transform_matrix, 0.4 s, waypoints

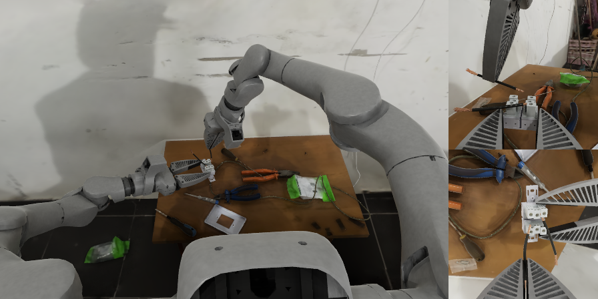R 647 58 155, 23 33 -92, -32 92 25, 3. L 585 87 107, 43 -85 -30, -90 -43 -5, 47. Camera -58 24 917, 67 -1 -75, -5 -100 -3
right matrix: -0.922 -0.315 0.225 0.647 -0.234 0.916 0.327 0.058 -0.309 0.249 -0.918 0.155; gripper: 0.003
left matrix: 0.092 -0.899 0.428 0.585 -0.293 -0.435 -0.851 0.087 0.952 -0.047 -0.304 0.107; gripper: 0.047

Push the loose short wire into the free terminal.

right matrix: -0.922 -0.320 0.220 0.646 -0.240 0.915 0.324 0.060 -0.305 0.246 -0.920 0.146; gripper: 0.000
left matrix: 0.092 -0.900 0.427 0.585 -0.294 -0.434 -0.851 0.087 0.951 -0.048 -0.304 0.107; gripper: 0.004
